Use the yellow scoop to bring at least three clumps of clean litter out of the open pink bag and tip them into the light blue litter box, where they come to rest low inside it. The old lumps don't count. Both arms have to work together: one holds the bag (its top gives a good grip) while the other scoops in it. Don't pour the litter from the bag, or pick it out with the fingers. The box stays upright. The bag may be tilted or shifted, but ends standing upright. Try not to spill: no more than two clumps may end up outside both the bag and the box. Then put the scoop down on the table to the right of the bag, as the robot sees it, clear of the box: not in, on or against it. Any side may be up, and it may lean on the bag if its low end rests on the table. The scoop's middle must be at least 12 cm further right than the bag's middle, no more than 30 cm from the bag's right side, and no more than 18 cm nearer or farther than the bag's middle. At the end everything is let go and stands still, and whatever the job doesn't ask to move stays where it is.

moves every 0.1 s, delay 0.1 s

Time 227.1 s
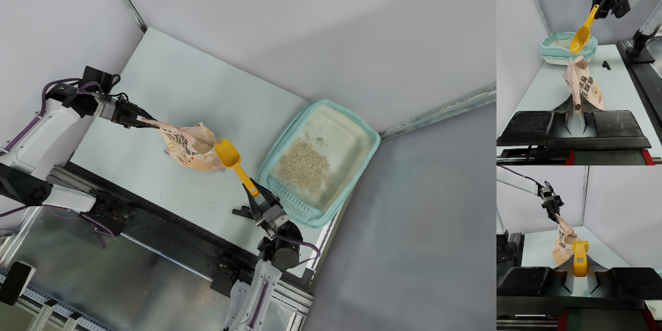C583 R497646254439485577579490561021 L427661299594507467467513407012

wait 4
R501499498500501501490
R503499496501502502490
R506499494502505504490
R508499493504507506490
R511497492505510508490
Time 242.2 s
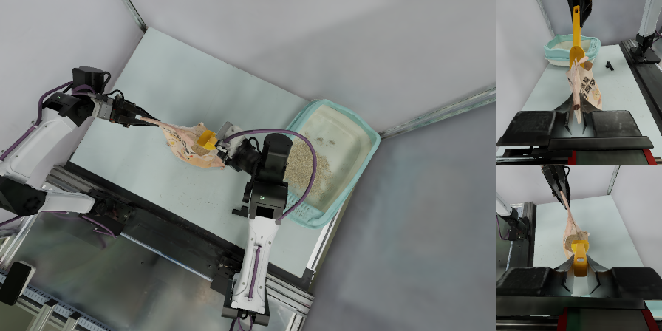C583 R477644281422534553556501583021 L427659300595506470469517406010

R494523503495503513490
R496521502494507513490
R498517504493512511490
R497507505495515510490
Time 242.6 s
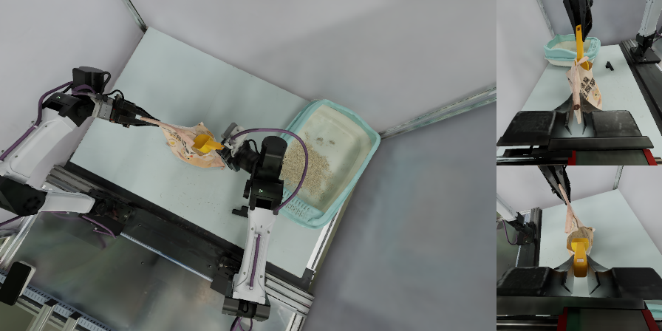C583 R475656281420530552558516580021 L427659300595506470469517406010

R495499506493518508490
R493500507490520507490
R492501509486522505490
R491502509483522504490
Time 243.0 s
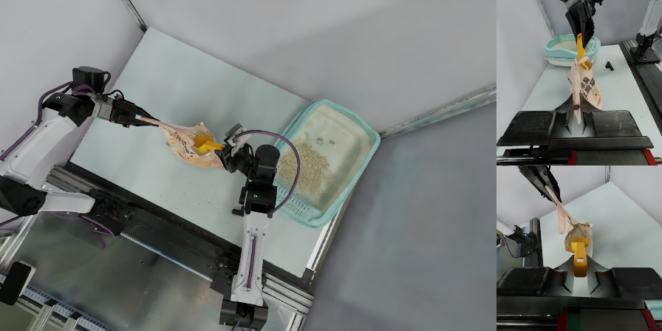C583 R474661282427530561568528568021 L427659300595506470469517406010

R491498508482523502490
R492494507481523501490
R494491506482522502490
R497490506483520503490
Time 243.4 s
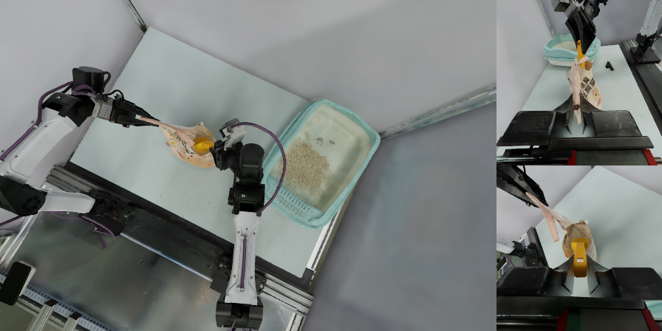C583 R470664284439541568579540547021 L427659300595506470469517406010

R503499505483518506490
R506507504482516508490
R507512505482515510490
R506513505483514512490
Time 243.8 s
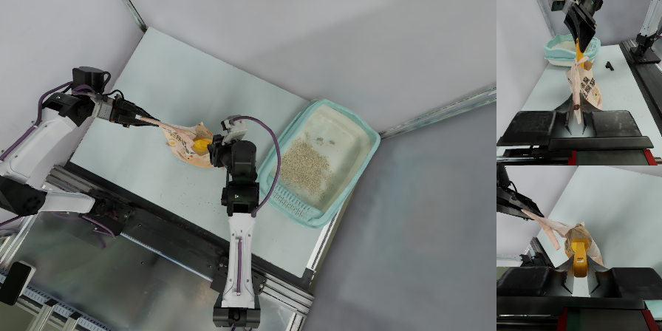C583 R470663285448548570583549528021 L426659300595506470469517406010

R506508505486512511490
R506503505489510509490
R505499504493507506490
R505498504496504504490
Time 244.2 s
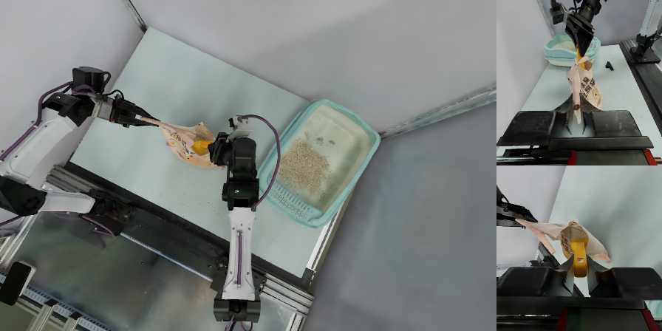C583 R469667285450553569580559512021 L426659300595506470469517406010

R505497503498503502490
R505497503
R506497503
R506497503
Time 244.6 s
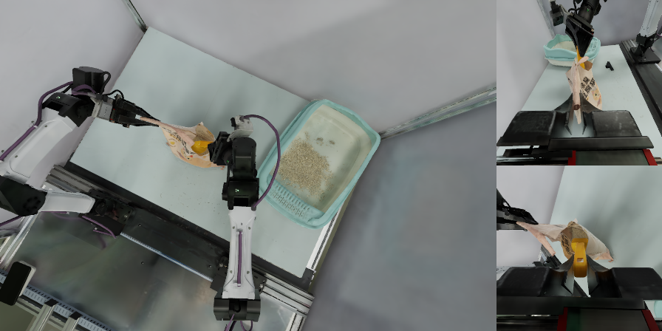C583 R469667285450553568578562509021 L426659300595506470469517406010

R506497503
R504498503
R501499501
hold
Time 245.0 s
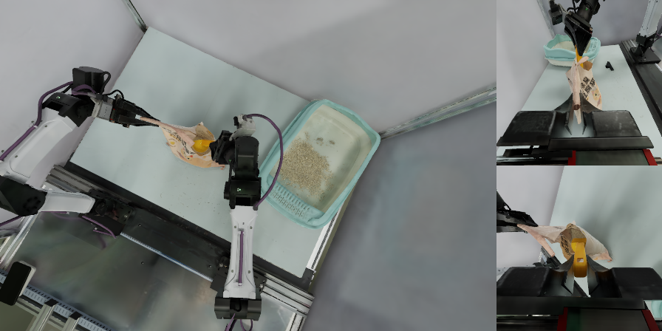C583 R471666286451553569578562508021 L426659300595506470469517406010

hold
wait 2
R496501503499498500490
R493502506498497501490
R487505508496496501490
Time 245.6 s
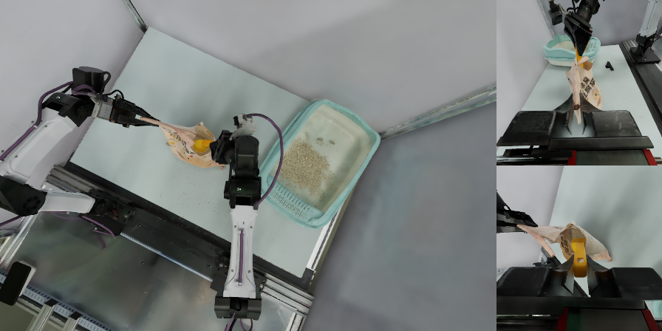C583 R471666287451554569578562508021 L426659300595506470469517406010

R481509507494496502490
R480509502495497501490
R479508498496498499490
R482505495498500497490
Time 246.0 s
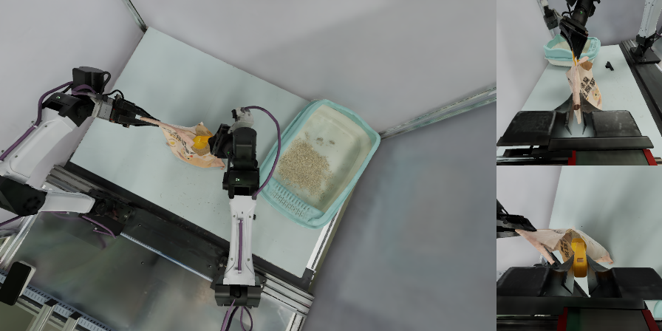C583 R469668290450556566578562506021 L426659300595506470469517406010

R485504496499502495490
R488503496500503495490
R489503495500503494490
R491502495500504495490
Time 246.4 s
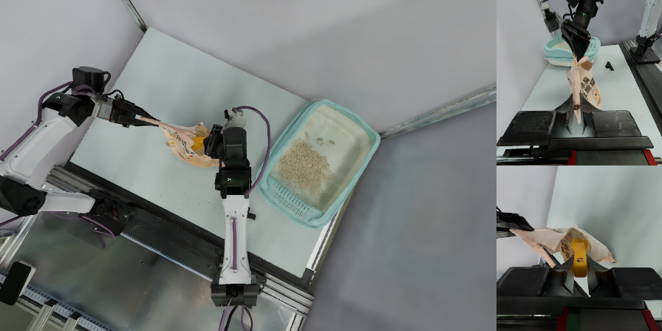C583 R465670290453558566580560505021 L426659300595506470469517406010

R492501495501505496490
R494501495502507497490
R497502496502509498490
R498502496503509498490
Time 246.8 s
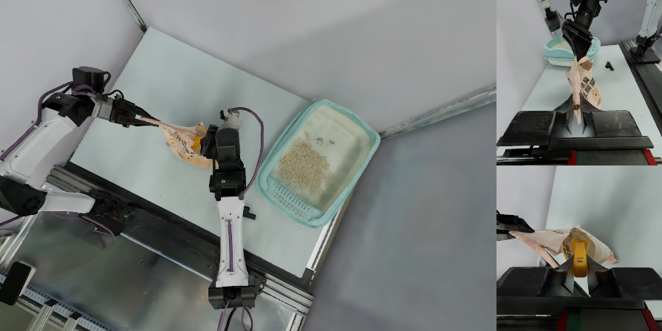C583 R463669290456559568581558501021 L426659300595506470469517406010

R499501498504509498490
R500501499505509498490
R502501500505509499490
R503501501505509499490
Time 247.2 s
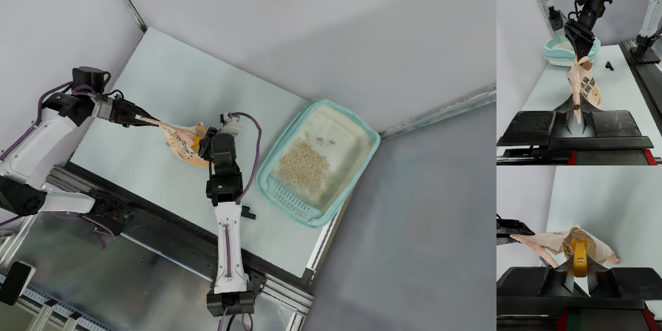C583 R462670289461558572581559497021 L426659300595506470469517406010

R504501502504509499490
R503501502504508499490
R502502502505506499490
R502502501505505499490
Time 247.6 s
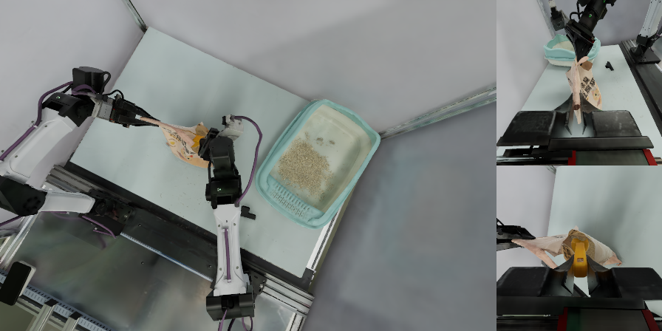C583 R463670290464556575579560493021 L426659300595506470469517406010

R502502502506504498490
R502501502505503498490
R502501502505503497490
R503500502504503497490
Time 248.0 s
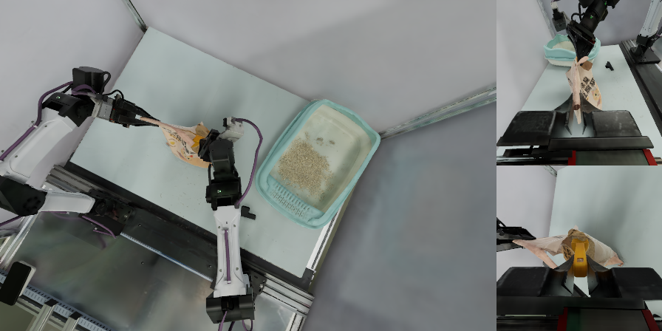C583 R462670289465555576578562492021 L426659300595506470469517406010

R503500502504502496490
R503500502504502496490
R504500503503502497490
R504500503503502497490
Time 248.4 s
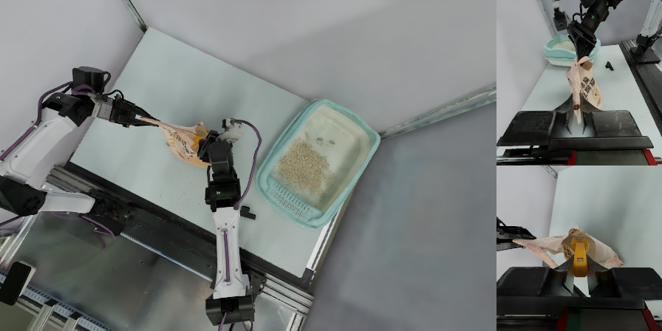C583 R462670289465553577578562493021 L426659300595506470469517406010

R505500504502502497490
R505500503
R504501502
R504501502
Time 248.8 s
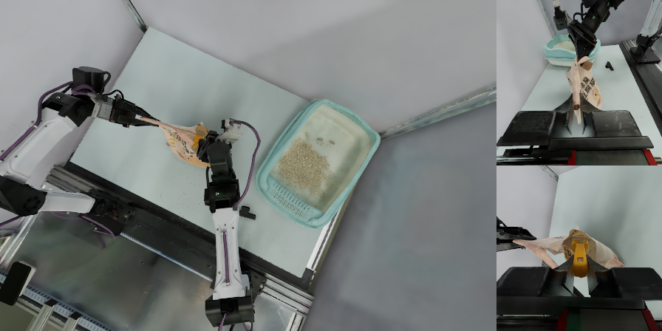C583 R462670290467552578579561493022 L426659300595506470469517406010

R503502501
R502502500
R502502499
R502502499
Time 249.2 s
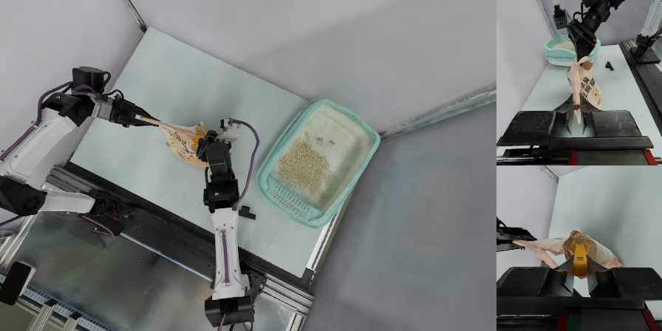C583 R462670290467552579580560494021 L426659300595506470469517406010

R502502497500500499490 L499500497
R501501495502500499490 L498500495502499500491
R500500490506500498490 L495500490504499499491
R499498486509500497490 L493500485506499498491
R496497482511500495490 L490499478509499497491
R494496480512500494490 L489500475511498496491
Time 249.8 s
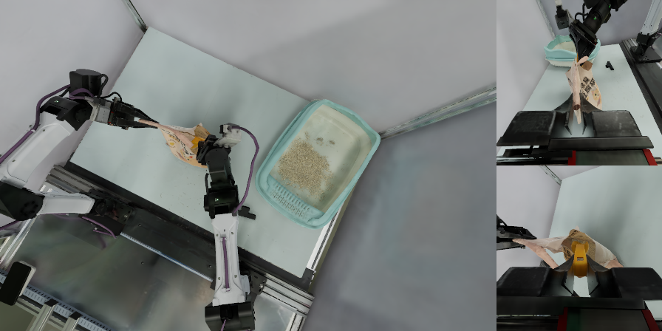C583 R461669287468547582580559498021 L425658298595506471470521407010

R492496478512500494490 L488501472512498495491
R492497477512500495490 L488502471513498495491
R492498477512500495490 L489503472512498495491
R492499477512500495490 L490504472512498496491
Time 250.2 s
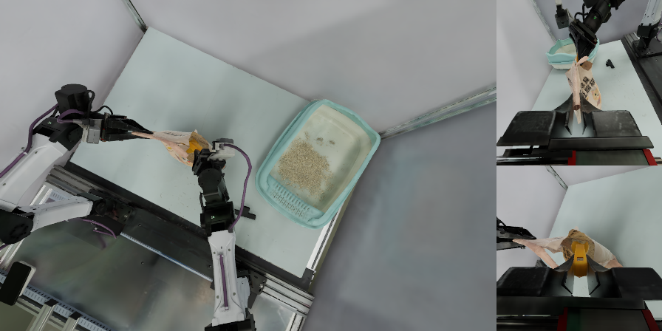C583 R459668280469538587583555506021 L421658288596504473473534410010

R492500477512500495490 L490505472512498495491
R492501477512500495490 L491506472512498495491
R492502477513500495490 L491507472512498495491
R492503477513499495490 L491508472512498495491
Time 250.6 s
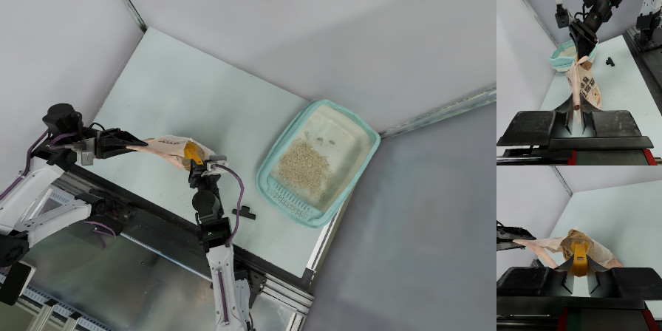C583 R456667272470527591586549513021 L418658279597503475476547415010

R492504478512499495490 L492509473511498496491
R492505479511499496490 L492509473511498496491
R494504483509499497490 L494508478509498497491
R495504486508499498490 L496508482508498497491
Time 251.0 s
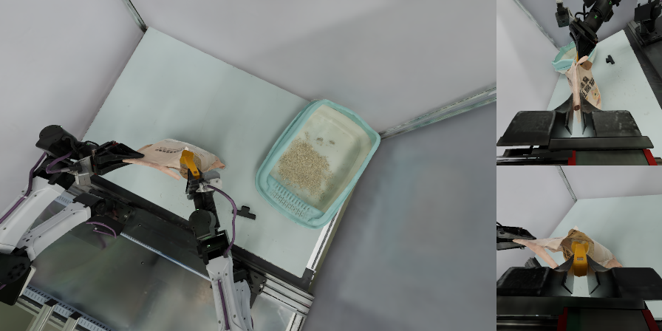C583 R453668265470517594588542521021 L415660270597502477480558421010

R497503492505500499490 L498505489505499498491
R498502496 L499501493504500498491
L501500497
L501500497
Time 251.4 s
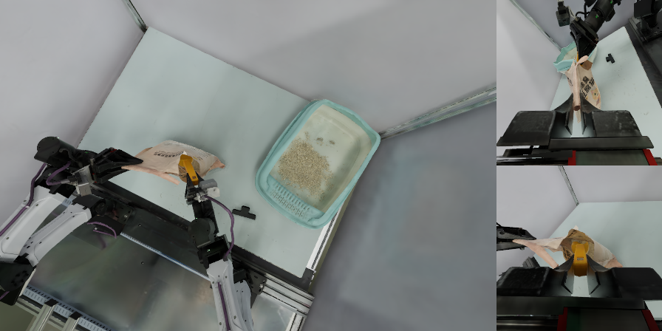C583 R452669262470512595589539523021 L414661267598502478482562424010

L501500497
L500501497
L500501497
L500500498
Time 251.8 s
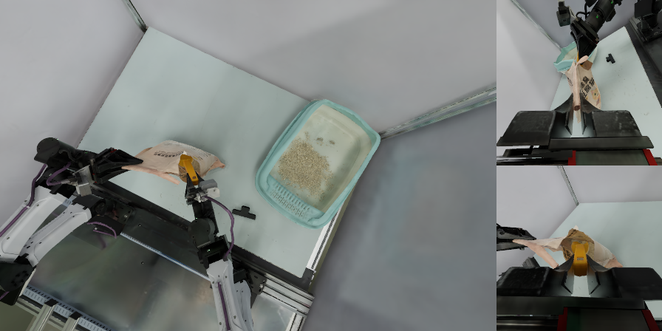C583 R452669262470511595589539523021 L414661267598501479483562424010

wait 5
R500501500
R501501500500501501490
R502500500500501502490
R503500499501502503490
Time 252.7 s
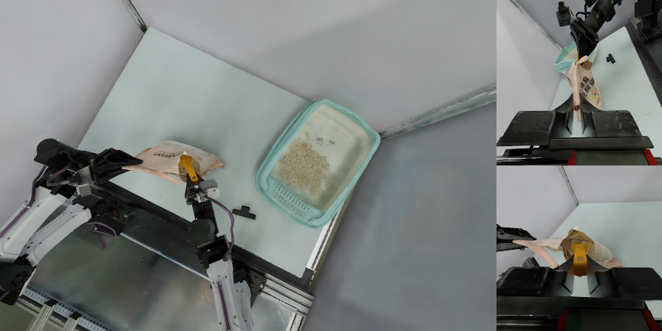C583 R452669262470511595589539523021 L414661267598501479483563424010

R503501496503502503490 L500501498
R502501494504503502490
R502502492505503502490
R501503490505502501490
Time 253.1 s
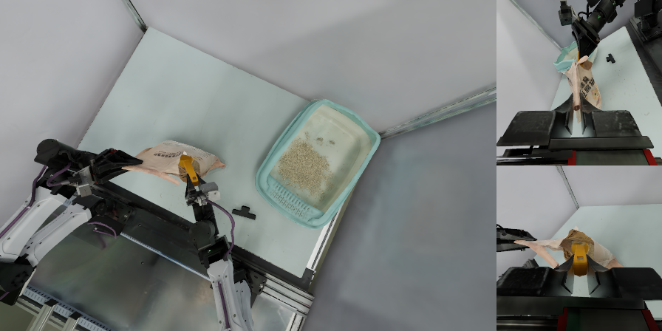C583 R453669261472506596589540523021 L414661267598501479483563424010

R502503489505500500490
R502503488505499499490
R501503489504498499490
R500503490504497498490
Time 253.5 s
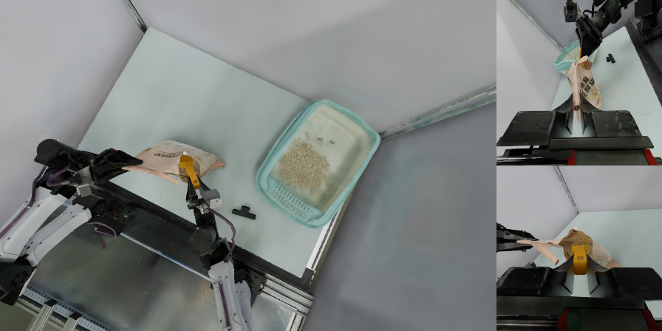C583 R454669259475500597589540523021 L414661267598501479483563424010

R498503493502497498490
R497503495500497498490
R496504496499496498490
R496504496499496499490
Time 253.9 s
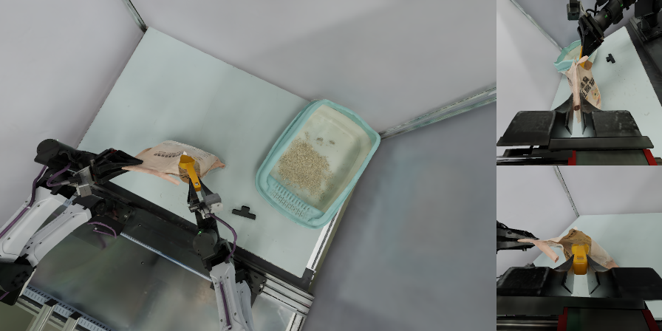C583 R455668258475496597589538524021 L414661267598501479483563424010

R496504496499496499490
R496504496498497499490
R496504497498497499490
R495504497498497500490
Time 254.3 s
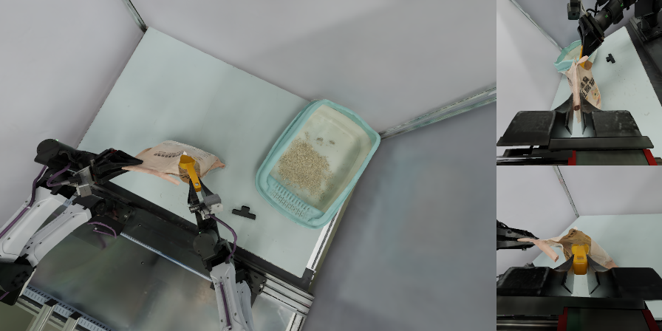C583 R455668257475496597589537525021 L414661266598501479483563424010

R495504498498497500490
R495504498498497500490
R496503498498497500490
R497503499498498500490
R497503499
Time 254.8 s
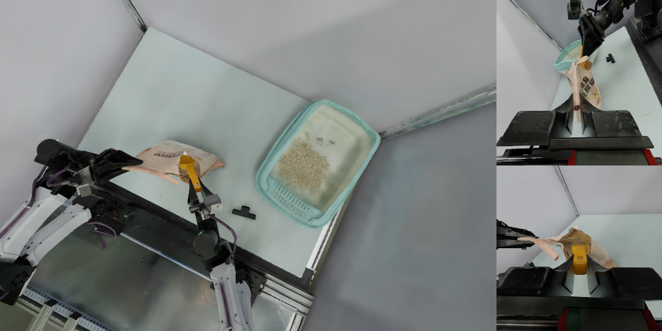C583 R455669257474497596589537525021 L414661266598501478483563424010

R498502500
R499502500
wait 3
R500501501500499500490 L500500499
R501501501501498499490 L501500500
R502500500502496498490 L501499500
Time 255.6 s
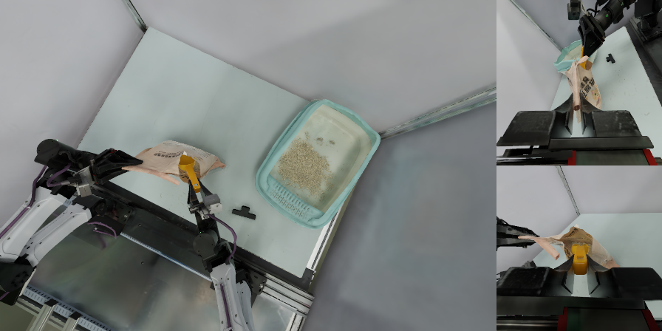C583 R454669257473497596589537526021 L414661266598501478483563424010

R504499500503495497490 L501499501
R506498500504495496490 L501500501500501500491
R507497499505494495490 L501500502
R508497499506494494490 L501499502
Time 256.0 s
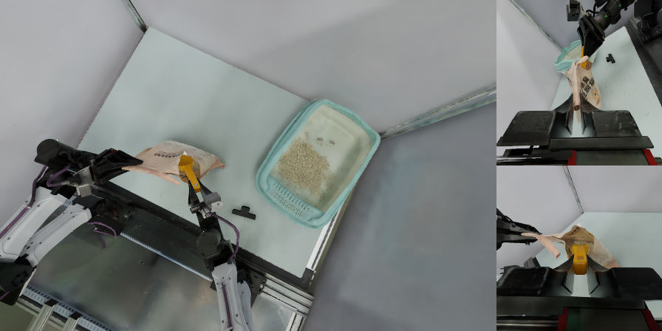C583 R454669256467497594587536532021 L414661266598501478483563424010

R509496500507495494490 L501499503499500500491
R510496500508495493490 L501499504
R511495501508495493490 L501498505498500501491
R512494504508493493490 L502498507497500501491
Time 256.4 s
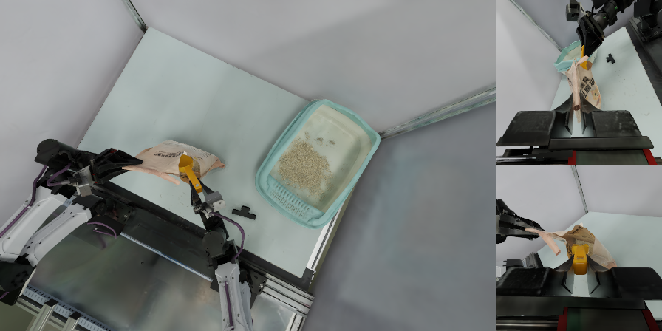C583 R455669256459495591586533540021 L414661267598501478483563424010

R513494506508492493490 L503496511496500502491
R513493508508491492490 L504495514495501502491
R513493510507490492490 L504495516494501502491
R514492513506489491490 L504495517493500502491
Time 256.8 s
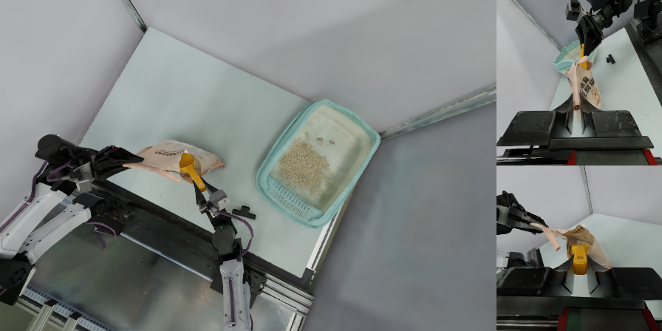C583 R457668257450493587582528549021 L415661269597501477481560422010

R516492516506489492490 L504494519492500503491
R518491519506489492490 L505494522491499503491
R517492519506488492490 L506494525490500504491
R518493521506488492490 L506494526489500504491
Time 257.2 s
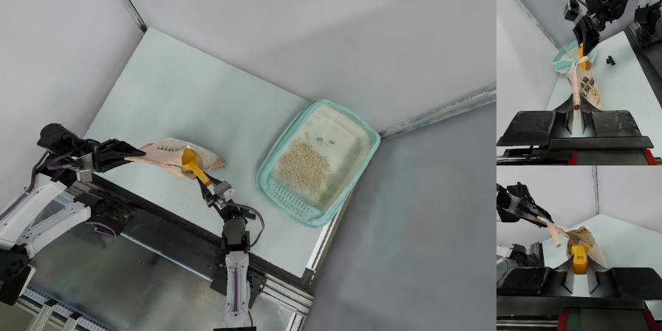C583 R461666261439492579576523561021 L417659274597502476479554419010

R519493522506487493490 L506495527488500504491
R518494523506487494490 L506496527488500504491
R519494523505487494490 L506497528488499504491
R518495523505487495490 L506500529487499505491
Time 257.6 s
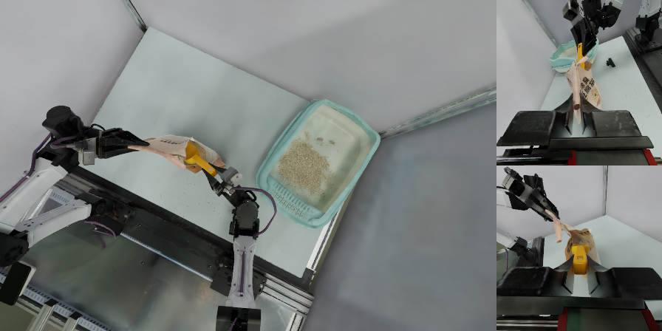C583 R465664268429493570568518571021 L420658281596502474475544414010

R518495524505486495490 L506501529487499505491
R518495523506487496490 L505501528488498505491
R518494521506488496490 L503502524489499504491
R518494517507490497490 L502502520491498504491
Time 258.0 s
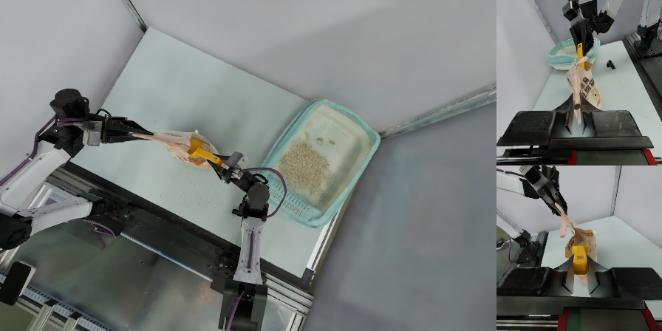C583 R468664275419494558557515581021 L423658289596503473474533409010

R518493515508491497490 L501502518492499503491
R516492512508493497490 L499502514494499503491
R515492510507495498490 L499502512495499502491
R513492506506498498490 L497502508496499502491
